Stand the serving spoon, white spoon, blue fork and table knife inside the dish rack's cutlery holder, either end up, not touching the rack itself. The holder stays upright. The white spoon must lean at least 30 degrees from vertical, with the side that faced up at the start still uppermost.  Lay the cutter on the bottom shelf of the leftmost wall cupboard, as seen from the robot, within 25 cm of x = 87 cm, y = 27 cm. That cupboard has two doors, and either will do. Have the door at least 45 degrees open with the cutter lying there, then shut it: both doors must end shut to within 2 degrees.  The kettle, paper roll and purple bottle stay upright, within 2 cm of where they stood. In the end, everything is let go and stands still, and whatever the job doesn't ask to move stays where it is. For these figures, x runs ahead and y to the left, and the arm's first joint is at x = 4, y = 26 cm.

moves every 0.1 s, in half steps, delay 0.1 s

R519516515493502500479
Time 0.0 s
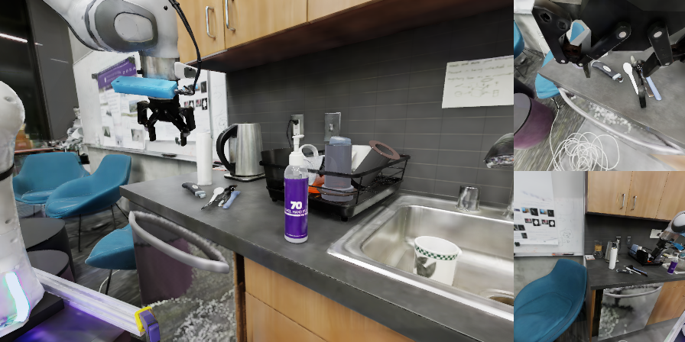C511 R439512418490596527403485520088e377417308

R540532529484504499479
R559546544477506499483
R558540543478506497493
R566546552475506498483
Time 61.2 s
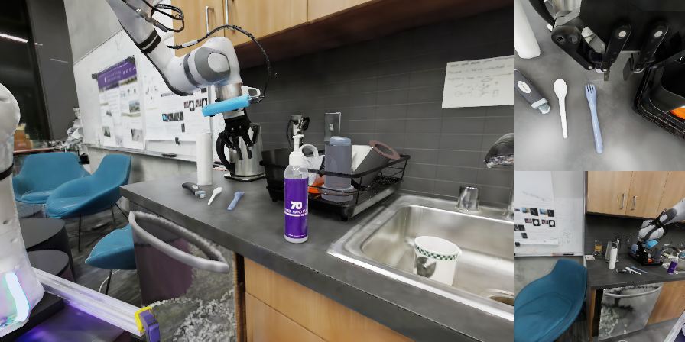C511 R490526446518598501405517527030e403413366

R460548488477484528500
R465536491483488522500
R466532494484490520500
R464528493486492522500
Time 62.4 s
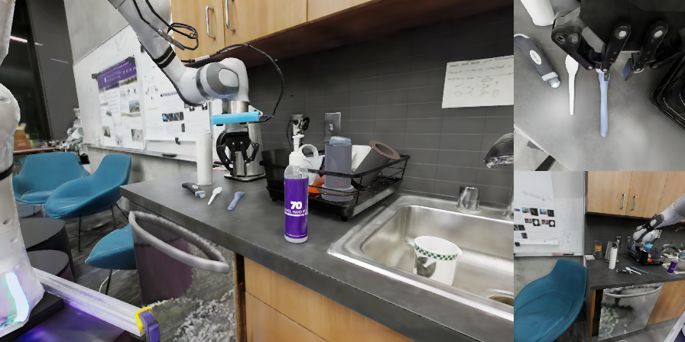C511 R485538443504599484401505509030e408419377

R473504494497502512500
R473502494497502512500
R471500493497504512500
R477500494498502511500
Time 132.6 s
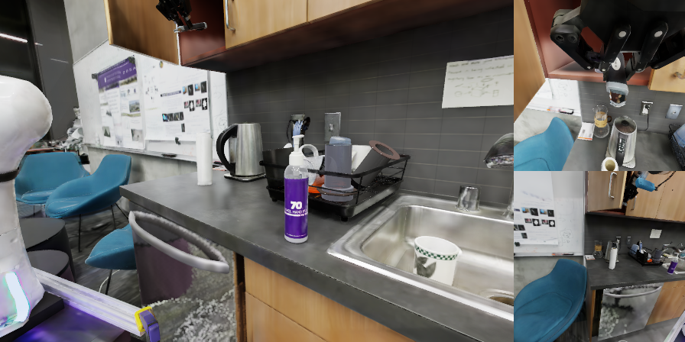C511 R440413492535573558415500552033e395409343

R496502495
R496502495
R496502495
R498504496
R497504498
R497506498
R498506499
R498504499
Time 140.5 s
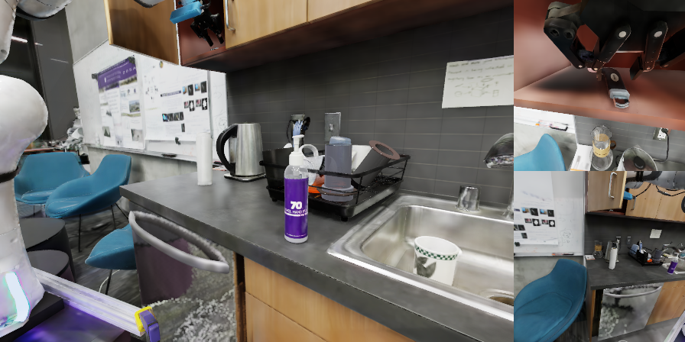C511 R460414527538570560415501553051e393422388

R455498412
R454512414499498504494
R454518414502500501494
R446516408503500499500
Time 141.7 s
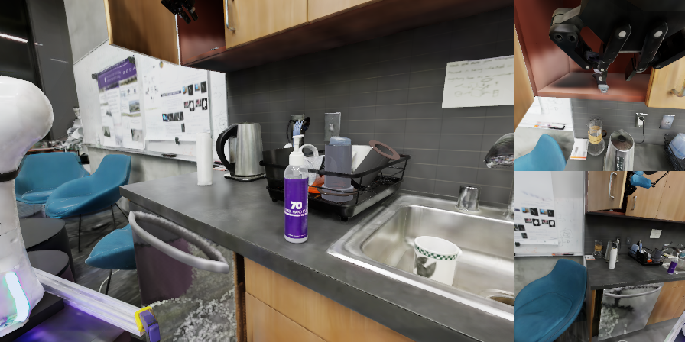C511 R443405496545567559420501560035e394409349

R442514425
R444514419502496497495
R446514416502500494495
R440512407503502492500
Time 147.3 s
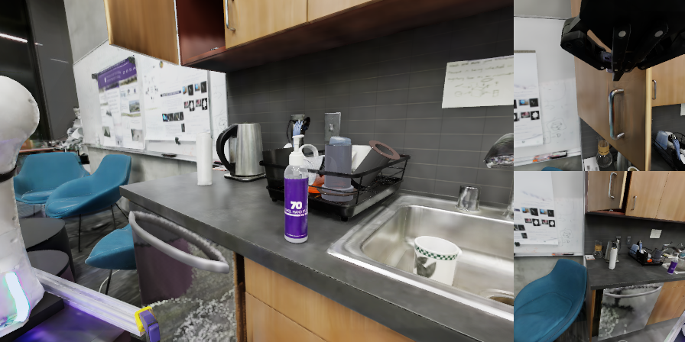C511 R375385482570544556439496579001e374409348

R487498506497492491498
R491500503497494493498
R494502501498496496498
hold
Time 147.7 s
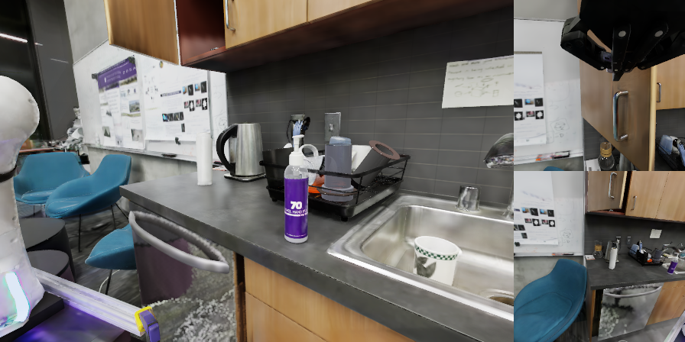C511 R373385484570543558436499577001e374409348

R501504498
R502504497
R502502497
R502500497
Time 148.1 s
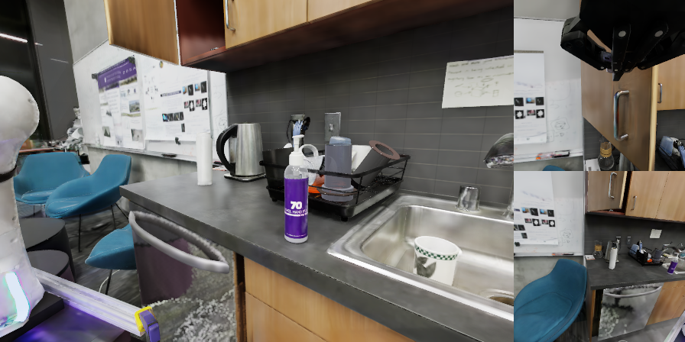C511 R373385484570543558436500577001e374409348

R501498496
R501498496
R501498496
R501498496
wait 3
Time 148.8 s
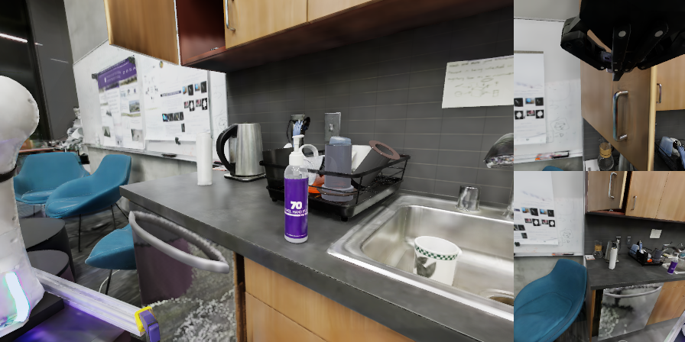C511 R373385483570542558436500577001e374409347

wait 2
R530502491
R557502483
R556502482
R567504472
R572506469
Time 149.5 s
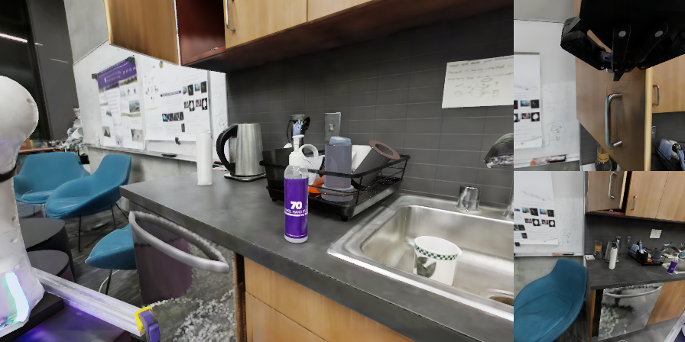C511 R380384482571541558437500578001e374409344

R578508466
R591510465
R600510466
R600510469
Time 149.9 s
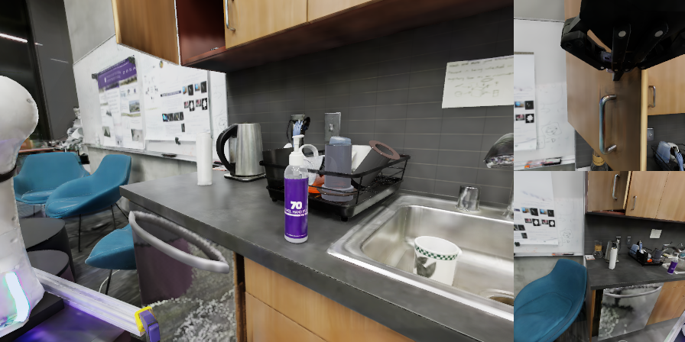C511 R390384479571541558437500577001e375409337

R599510475
R597510481
R594510486
R595510494
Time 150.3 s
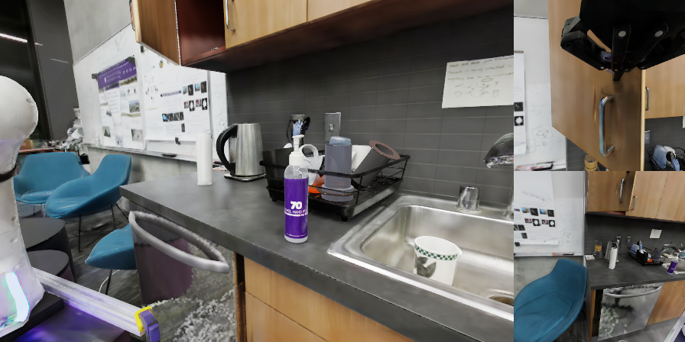C511 R406384476571540558437500578001e377409332

R597510500
R593510505
R593510512
R593510519
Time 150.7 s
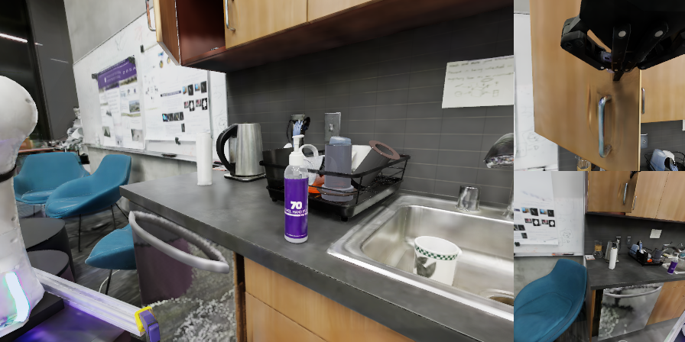C511 R420384476571540557437500578001e378409330

R590508524
R590508534
R589508543
R588506549
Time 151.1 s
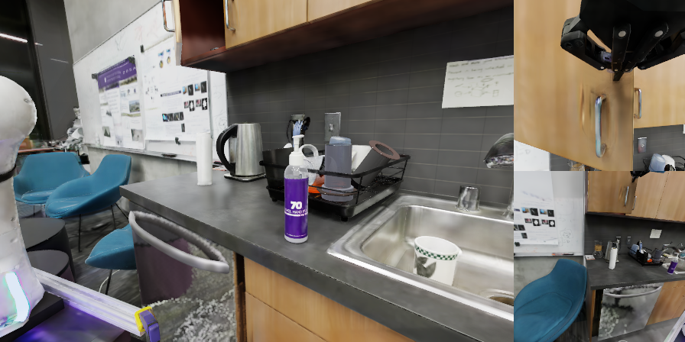C511 R432384477571540557437500578001e380409331

R588502559
R587498568
R585496571
R581494576
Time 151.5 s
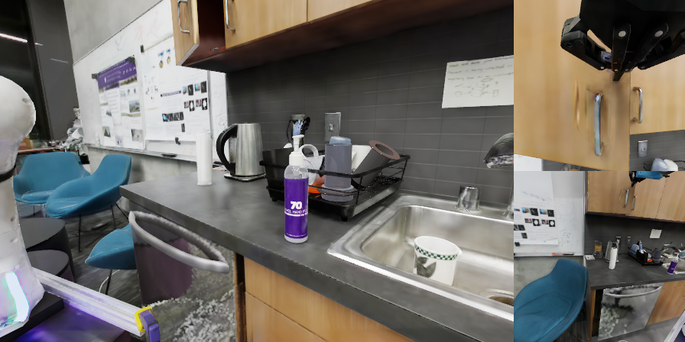C511 R447386481571541557437500578001e383408337

R573494578
R564494574
R551492568
R540492563
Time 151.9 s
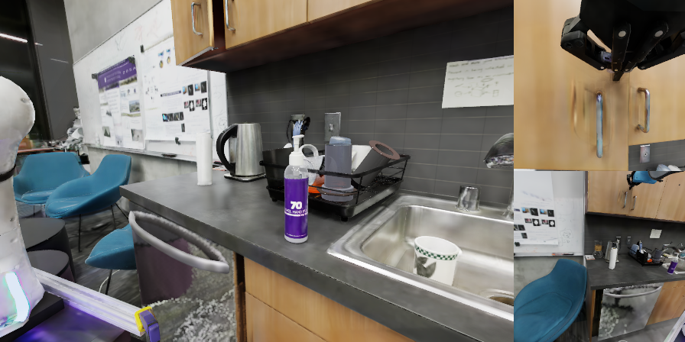C511 R457386488571541557437500578001e386408345

R530492556
R524492550
R519494547
R517494543
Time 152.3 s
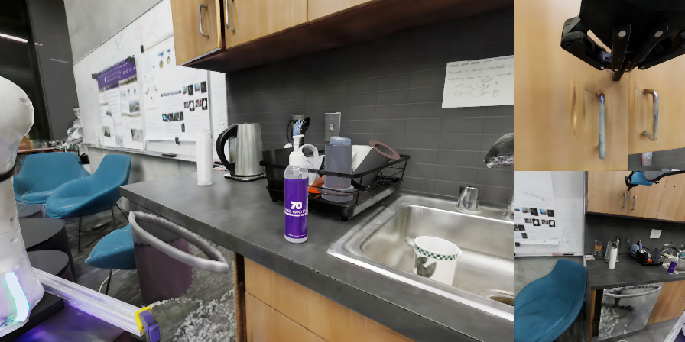C511 R462386493571541557437500578001e388408351

R517494543
R517494540
R517496540
R512496537
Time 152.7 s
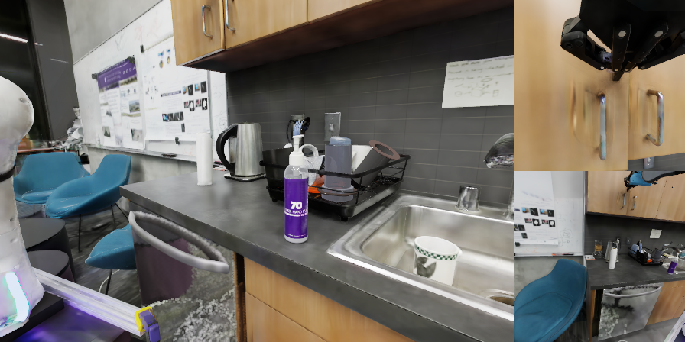C511 R464385495571542557437500578001e389409354

R507496533
R503496528
R501496527
R501498524
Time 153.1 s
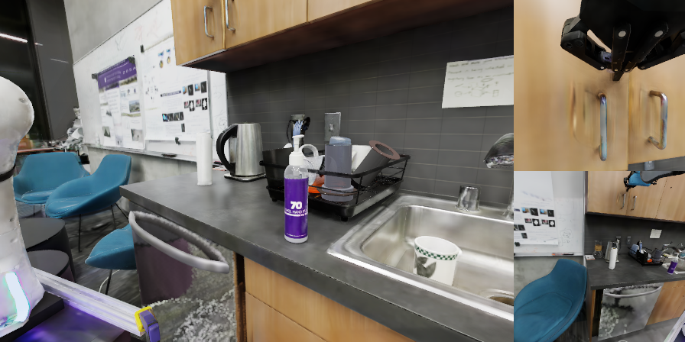C511 R466385496571541557437500578001e390409355

R501498524
R500500522
R499500519
R497500512
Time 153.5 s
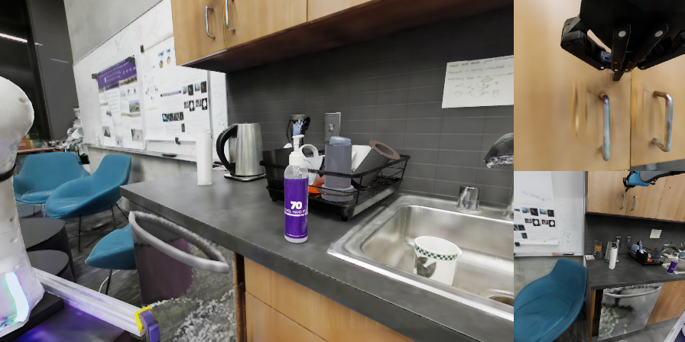C511 R466385498570542558437500577001e390409357

R496498507
R499500504
R499500504
R499502504
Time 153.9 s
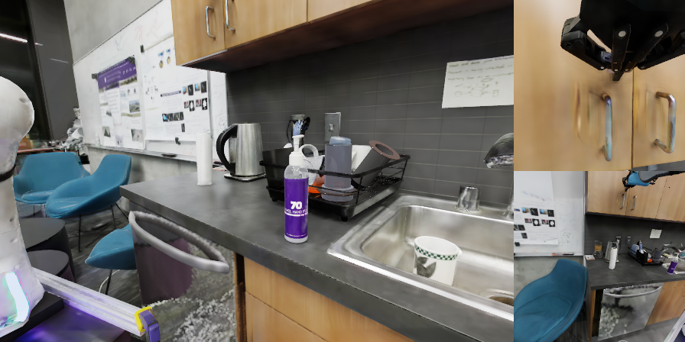C511 R466385499570542558436500577001e390409358

R499502504
hold
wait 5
R470476477500502500523
R440452453500502500523
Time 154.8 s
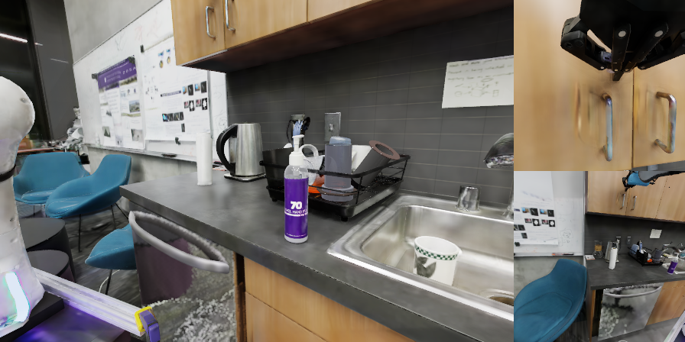C511 R465385499570542558436500577002e390409358

R414430428500502500540
R398416405498502499540
R421438413498504499540
R453464430497504498537
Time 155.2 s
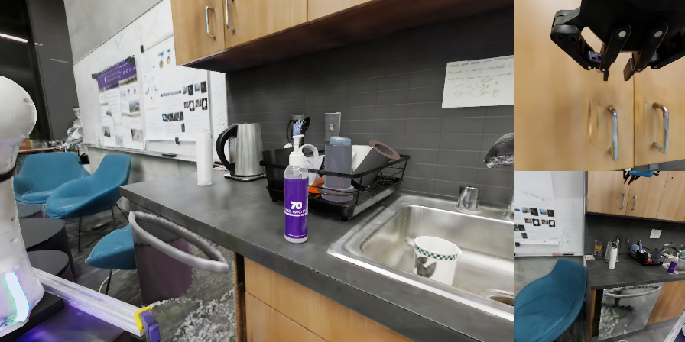C511 R455375494568542560435498576037e389409355

R482492454497504498528
R498506470496506495519
R499512476495506497509
R499510476495506497500
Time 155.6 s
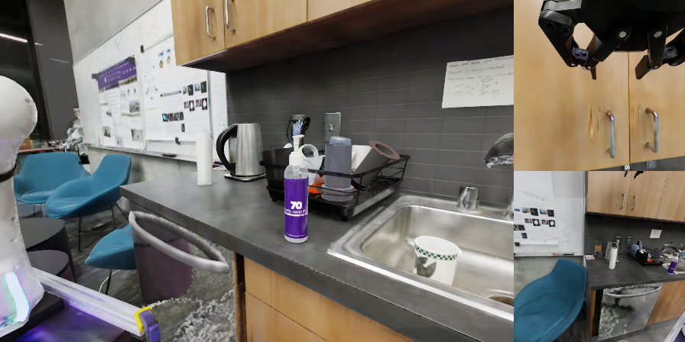C511 R451371490568542560435498576069e387408351

R497508476
R494504479
R495502482
R499502487
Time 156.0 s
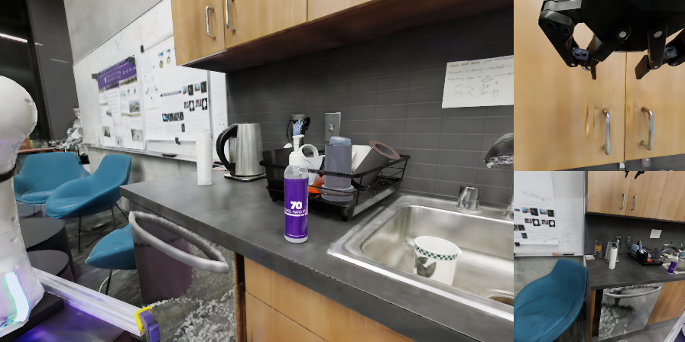C511 R451372488570542557436501577069e387408350

R502502494
hold
R502500504
R501498506
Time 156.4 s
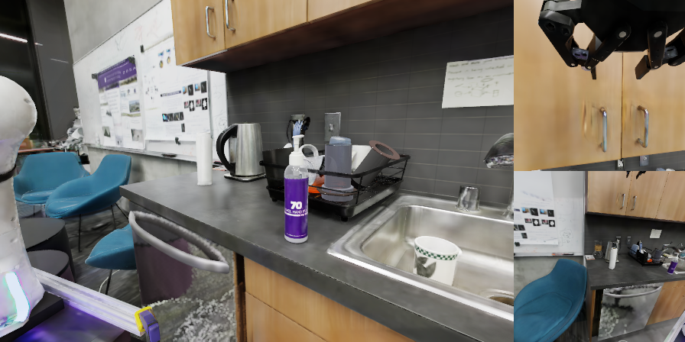C511 R451372486570543557437501578069e386408348

R501498506
R501496506
R501496506
R501496506
R501496506
R501496506
R501496506
R501496506
R501496506
R501496506
R499496504
R501496503
hold
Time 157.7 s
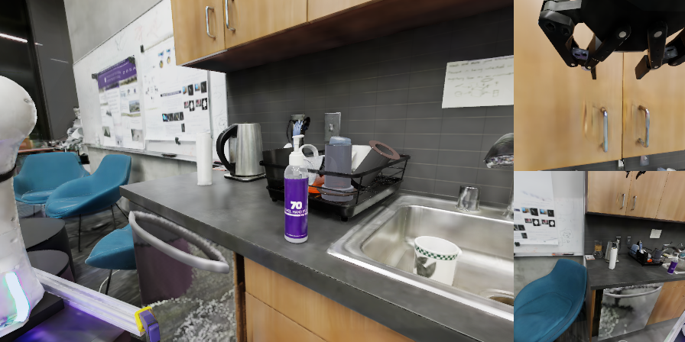C511 R451372487570542557437500578069e386408349

hold
hold
hold
hold
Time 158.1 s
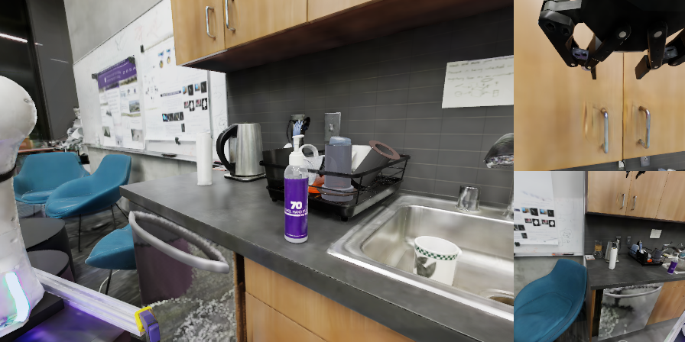C511 R451372487570542557437500578069e386408349

done
